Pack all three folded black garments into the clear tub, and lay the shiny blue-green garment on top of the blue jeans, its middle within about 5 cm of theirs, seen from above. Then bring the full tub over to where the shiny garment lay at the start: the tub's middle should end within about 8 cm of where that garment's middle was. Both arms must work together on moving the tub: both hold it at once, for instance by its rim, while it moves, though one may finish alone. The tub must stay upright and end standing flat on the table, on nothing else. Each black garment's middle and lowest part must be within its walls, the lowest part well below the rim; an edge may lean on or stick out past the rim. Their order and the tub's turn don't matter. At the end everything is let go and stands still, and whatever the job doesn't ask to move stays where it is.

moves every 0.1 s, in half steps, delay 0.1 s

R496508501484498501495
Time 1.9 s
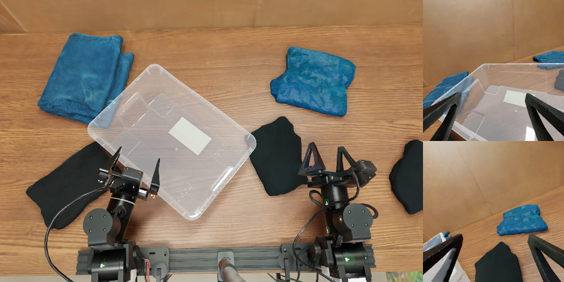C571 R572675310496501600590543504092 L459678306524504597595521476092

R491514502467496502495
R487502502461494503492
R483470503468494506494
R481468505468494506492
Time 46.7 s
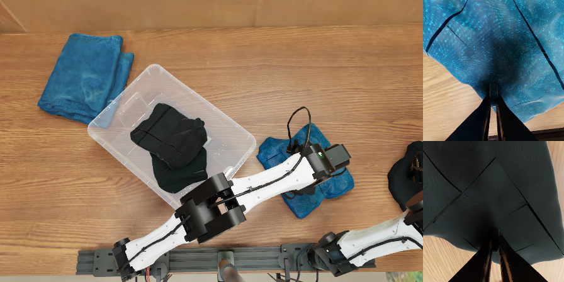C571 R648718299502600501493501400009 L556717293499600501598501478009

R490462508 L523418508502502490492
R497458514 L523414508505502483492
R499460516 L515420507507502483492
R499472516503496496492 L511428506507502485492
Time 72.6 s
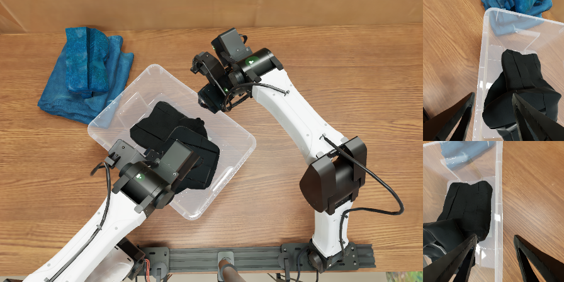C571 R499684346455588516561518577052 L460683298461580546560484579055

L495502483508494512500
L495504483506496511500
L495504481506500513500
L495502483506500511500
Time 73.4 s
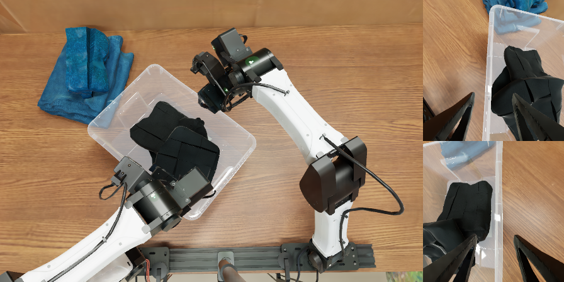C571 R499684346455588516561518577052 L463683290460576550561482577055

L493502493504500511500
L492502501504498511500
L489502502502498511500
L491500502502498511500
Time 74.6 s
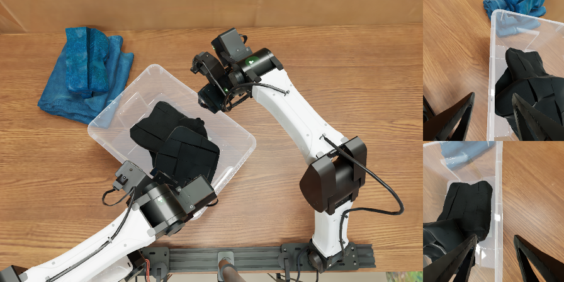C571 R499684346455588516561518577052 L462684289456574552562483577055

hold
R495526503500502500500 L494524509
R491552504 L487548518500504500500
R491560502 L484552519
R492552499496504497500 L483538513497506504500
R488546500 L489530514
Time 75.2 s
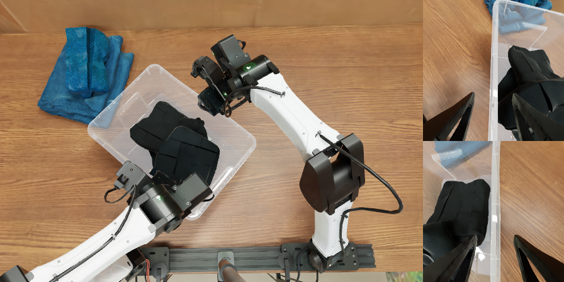C571 R499690347454587517561517577052 L460691291456574551562484577055

R486550499 L491528515
R486554497 L490530512
R486556497 L490530512
R487542495 L492518509
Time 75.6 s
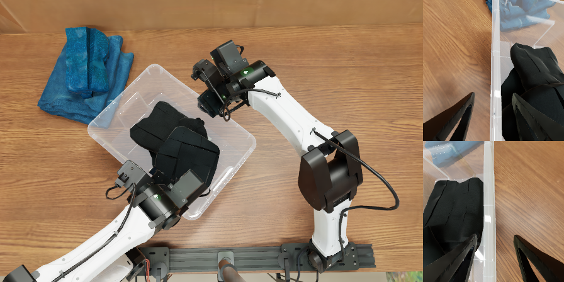C571 R498696348455587519563516576052 L458697293456574551563485576055

R487528492 L497506506
R487516492 L497504504
R487512492 L497504504
R487512492498500500460 L497504504500500498460
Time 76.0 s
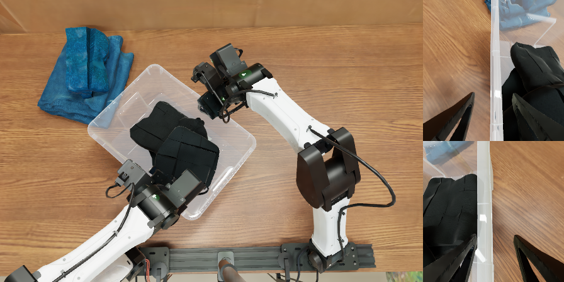C571 R498699349455588518563517576052 L458698294456573552564485575055

R487512492498500500460 L498504502500500498460
R489510492498500500469 L496506497498500500466
R502508502498502498487 L496510491493500503484
R502506502498502500491 L497508493493504505490
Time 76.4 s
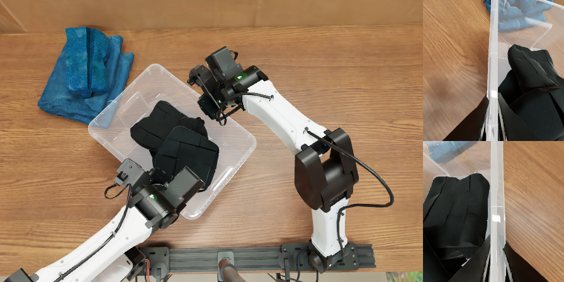C571 R496700347455588517562517577009 L459698295458573554562480576011

R502506502498502500491 L497508493493504505490
R502506502498502500491 L497508493493504505490
R502498502 L497500493493504505490
R500490502 L497492493493504505490
R500474502 L497478493493504505490
R500458502 L497462493493504505490
R501444506 L500448498495504503490
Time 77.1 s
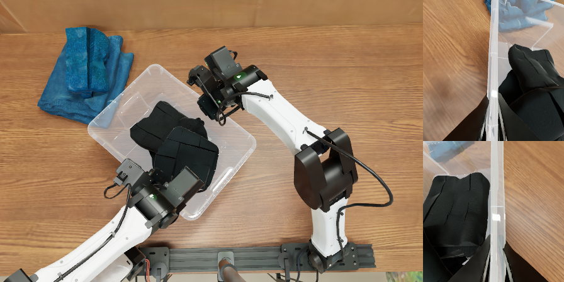C571 R496700345456589514562519576009 L458697294456574551562484576011

R499428516505502505491 L505436505
R498428524511502506491 L506446509506502499490
R495432529517502509491 L506456513509502498490
R494436531519502510491 L505462515511502498490
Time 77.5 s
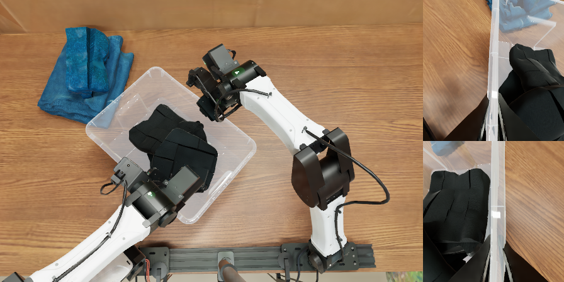C571 R496698343458590509562521575009 L457694292456576548563488577011

R496438530517502509491 L505462515511502498490
R496438530517502509491 L505462515511502498490
R494438531519502510491 L505462515511502498490
R496444530517502509491 L506468513511502498490
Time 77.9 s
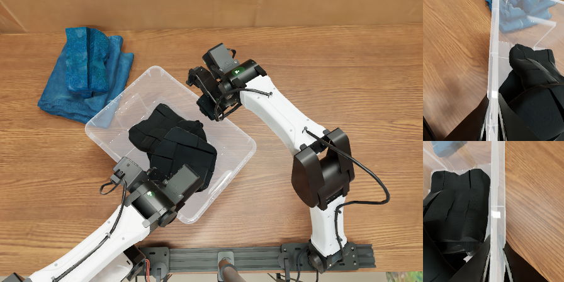C571 R496697344457590510562521576009 L457692293455575549563487577011

R500454522513502506491 L508476512509502498490
R503464517511502504491 L507484507507502497490
R506472513508504503491 L507490505
R506478509506504503491 L506494503
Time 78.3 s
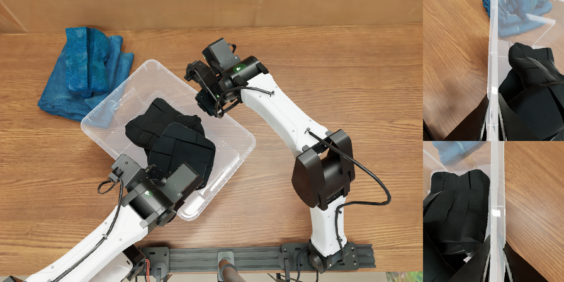C571 R495693345455589513561519577009 L457689294456574551563486576011

R507484507 L506498503
R505490505 L504502501
R505494505 L502504498
R504496503 L503506496
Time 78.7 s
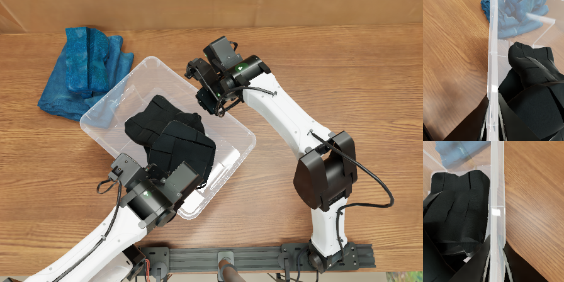C571 R495691346455588515561518577009 L457688295456573552564484576011

R529498509500508500491 L517506509498504498490
R552498516500512500491 L532506522498508498490
R574500520500516500491 L545508533498512500490
R583512515496518499491 L549512533494514501490
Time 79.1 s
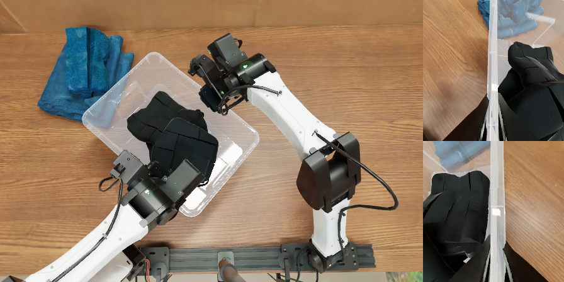C571 R499689348454587519563517576009 L460687298458572555565482574011

R579522511492518499491 L547518529491516502490
R578526508490518498491 L544520526491516502490
R578526506490518498491 L544520528491516502490
R579526504490518500491 L546520529489516504490
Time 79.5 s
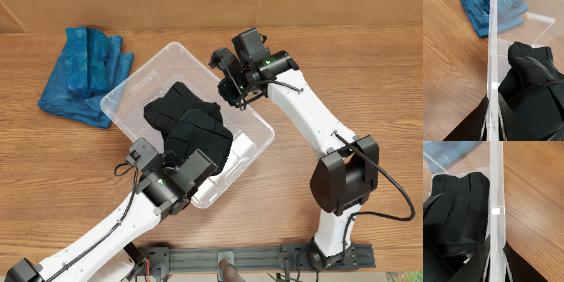C571 R510688352456587524569515571009 L468687305463572559571481568011

R580526507490518500491 L546518529491516504490
R578526506490518500491 L546520529491516504490
R577526504490518500491 L544520528491516504490
R577526504490518500491 L543522530491516504490
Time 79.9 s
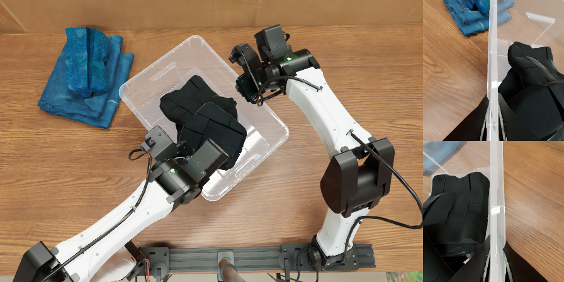C571 R522688356458587527575516565009 L476686311468572562576481562011

R577526504490518500491 L543522530491516504490
R575526504490518500491 L543522530491516504490
R575528502489518502491 L543524530491518504490
R575528502489518502491 L545524531491518504490
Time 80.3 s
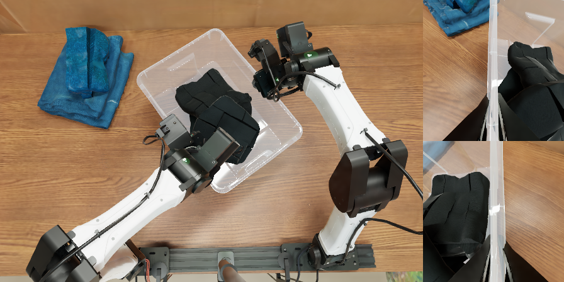C571 R535687359461587531580515558009 L485686319474572565581480555011

R575528500489518502491 L545524531489518506490
R573528501489518502491 L543524530489518506490
R573528499489518502491 L545526531489518504490
R571528499490518500491 L545528531491518504490
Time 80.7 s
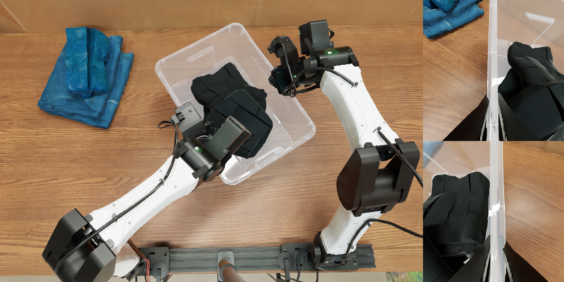C571 R546687362463586534584516551009 L494686326479571567586481548011

R571528499490518500491 L545528533489518504490
R571528499489518502491 L545528533489518504490
R571528501489518502491 L544528535489518506490
R569528503489518502491 L546530535491518506490
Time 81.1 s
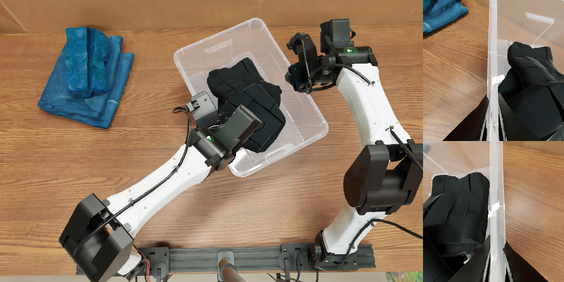C571 R558687364466586537589516543009 L502686333485572568589481540011

R566528504491518502491 L546530535491518506490
R562526505491516502491 L544532537491516506490
R560526507491516502491 L542532538491516506490
R557526511491514502491 L542532538493516507490
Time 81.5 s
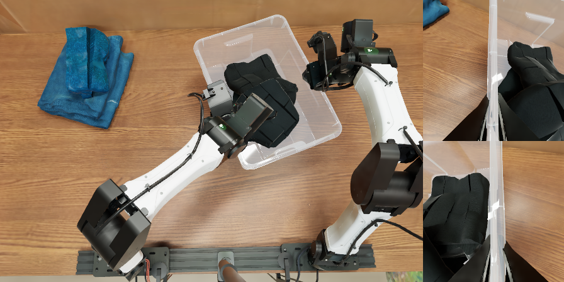C571 R569687365470586540592516535009 L511686339491572568593481533011

R554528514491514502491 L541534540493514507490
R554532516489512504491 L541536542493514507490
R552536514489512504491 L541538542493516507490
R552536514489514506491 L539540542492516509490
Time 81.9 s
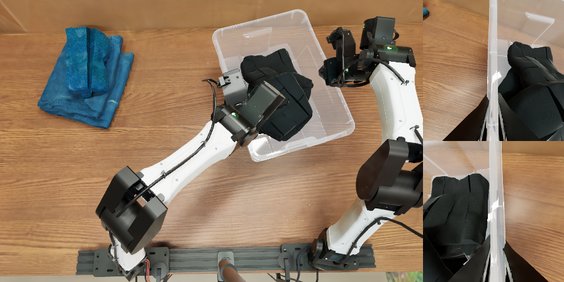C571 R580686367474586544595515528009 L520685346496572569595480525011

R551536511489514506491 L541538544492516509490
R550536513489514506491 L540538546492518509490
R549538511488514508491 L539538544490518508490
R546540513488514508491 L539540544490516510490
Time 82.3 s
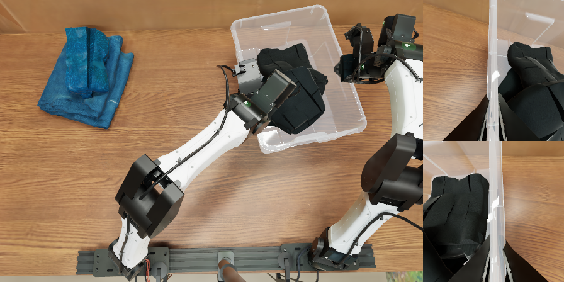C571 R592686370479586546597514519009 L530685354503571570596479517011

R546540513488514508491 L539540544490516510490
R544538514488514508491 L538540546492516509490
R542542514490514508491 L536544545492516509490
R540548514490514508491 L536550545492518509490
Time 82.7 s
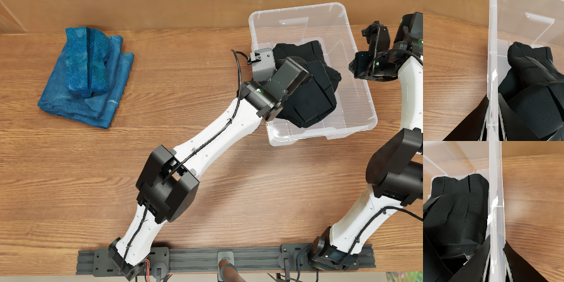C571 R601686372482586547598514512009 L538685360508572569597480510011

R533566510488512508491 L529568540492516509490
R524580511488510508491 L524584537492514509490
R513588508488506510491 L511592528492510511490
R506592503488506510491 L506594521492510511490
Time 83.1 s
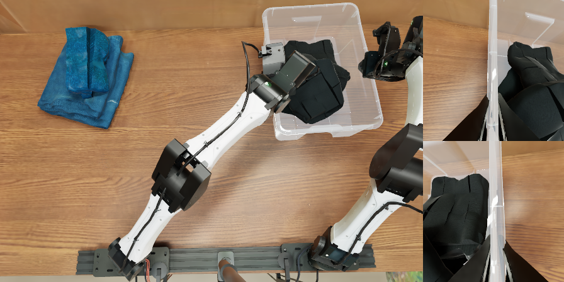C571 R609689374485586549599514506009 L545689366512571569598479504011

R495590495488504510491 L496588509492508511490
R490588490486504512491 L491584504490508512490
R486580487486502512491 L486576497488506512490
R484570487486502512491 L484570497488506512490
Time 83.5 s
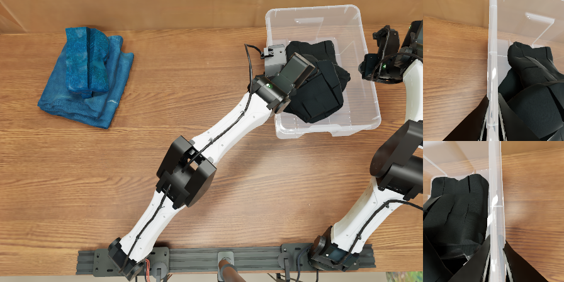C571 R611694376486585550599514504009 L547694368513571570598479502011

R484566487486502512533 L484566497490506510532
R484564487484500511533 L487564495490506510532
R479566480482498511522 L485564495488504510521
R465568481480492510500 L485562495486502508500
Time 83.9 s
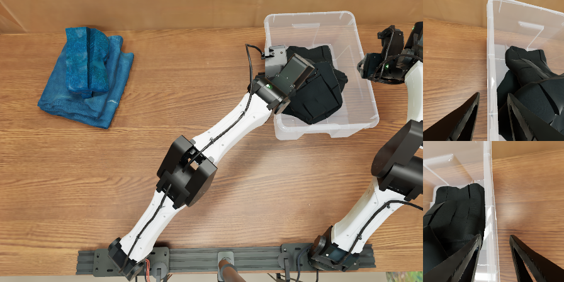C571 R614694376489584553599513500041 L547695368513570570598482500042

R460566484482490511500 L487554495489500506500
R468562486484492509500 L489548496489500504500
R473524483488492508500 L493520484491500502500
R480478478495492505500 L497488475494500501500
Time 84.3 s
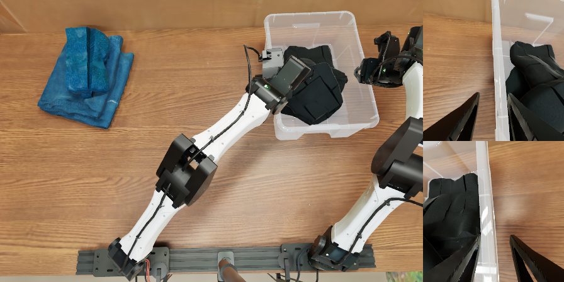C571 R613700374487588546599516499041 L545698368511572568599484501042

R493432480502494502500 L495460462
R505396485508494499500 L494432454
R512358488515496495500 L497396449
R518332491521496494500 L500364445505500493500
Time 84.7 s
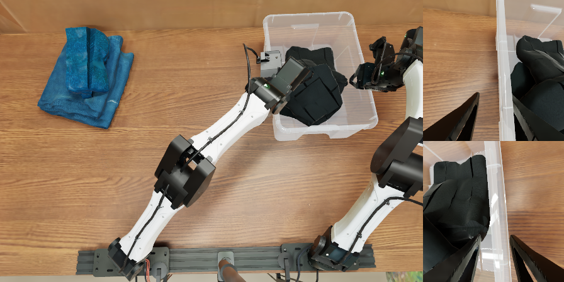C571 R609697368481591536598521499041 L542698363507578562599490502042

R521356498524496492500 L509364465510500488500
R519392506526498491500 L514376488517498483500
R511428504520498493500 L514402501517496483500
R508448501513498494500 L511428498513496486500
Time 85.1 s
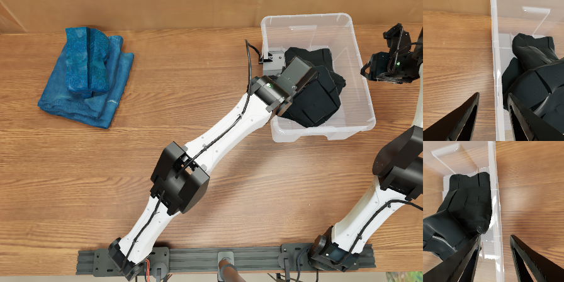C571 R611685367482590540598520500041 L542689358508578562599490500042

R508450503513498496500 L510434500512496488500
R508450503513498496500 L508434499512496488500
R508452503513498496500 L508436501512496488500
R506462501511498496500 L506446499510498492500
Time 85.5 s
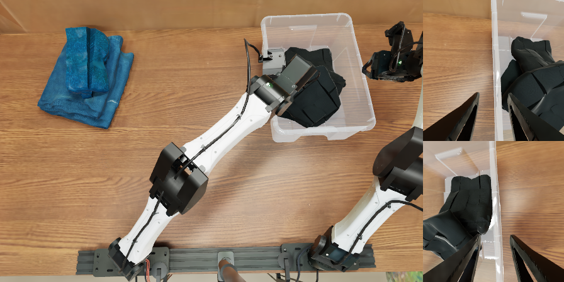C571 R612683367482589542598519501041 L542686358509577563599488501042

R502474500507498497500 L506468499505500495500
R500490500 L502494498
L500512498
R500506500 L498516498
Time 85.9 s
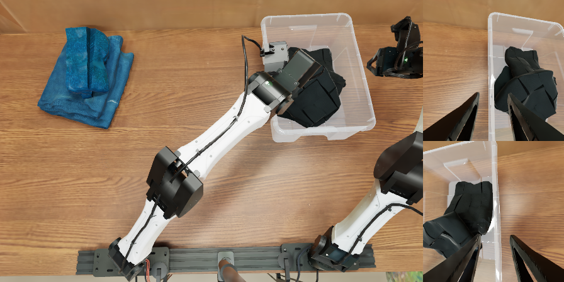C571 R612678368483587546598517502041 L543679359512573567599483501042

R500506500 L498516498
R500506500 L500514498
R500506500 L498514500
R500506500 L500512500
R500506500 L502512500
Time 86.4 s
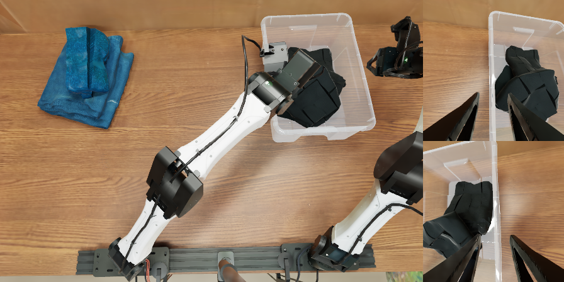C571 R612678368483587546598517502041 L543679358511574566599484501042

R500506500 L502512500
R500506500 L502512500
R500506500 L502510500
R500506500 L502510500
R500506500 L502510500
R500504500 L502510500
R500504500 L502510500
R500504500 L502508500
R500504500 L502506500
R500504500
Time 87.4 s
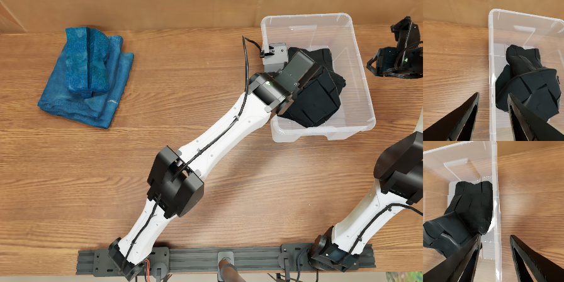C571 R612678368483588545598517502041 L543681358511575566599485501042

R500504500
R500504500
R500504500
R500504500
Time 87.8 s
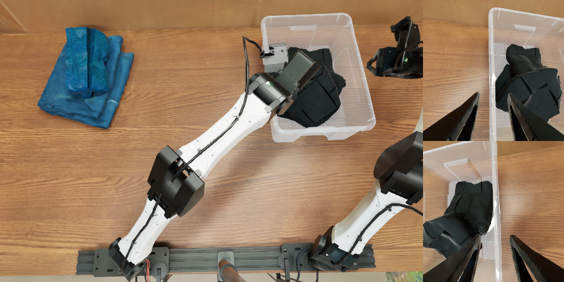C571 R612678368483588545598517502041 L543681358511575566599485501042

R500504500
hold
R500504500
hold
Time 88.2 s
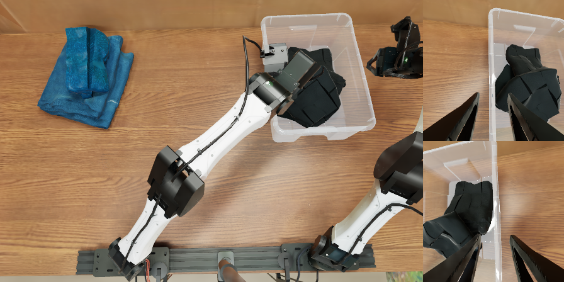C571 R612678368483588545598517502041 L543681358511575566599485501042

hold
hold
hold
hold
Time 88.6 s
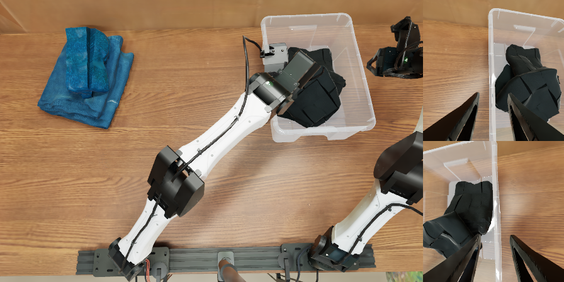C571 R612678368483588545598517502041 L543681358511575566599485501042

done
